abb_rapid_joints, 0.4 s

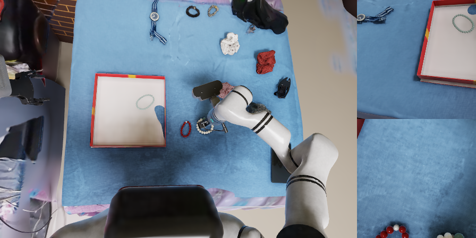R joints 39 94 -125 -81 -126 -83 203, 307 -210 9, 0 0 -100, 35 -94 0, 0. L joints -21 -76 77 74 100 89 -96, 389 327 172, 31 -41 -86, -95 -19 -25, 63. Camera 149 5 861, 21 -12 -97, -2 -99 12
T_ROB_R: MoveAbsJ [39.3,94.3,-125.4,-80.8,-126.1,-83.3,203.4], vmax, fine, tool0;
T_ROB_R: g_MoveTo 0.0;
T_ROB_L: MoveAbsJ [-20.7,-75.9,77.2,73.8,100.4,89.4,-96.2], vmax, fine, tool0;
T_ROB_L: g_MoveTo 63.4;

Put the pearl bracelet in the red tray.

T_ROB_R: MoveAbsJ [39.2,94.3,-125.5,-81.0,-126.1,-83.6,203.6], vmax, fine, tool0;
T_ROB_L: g_MoveTo 64.2;
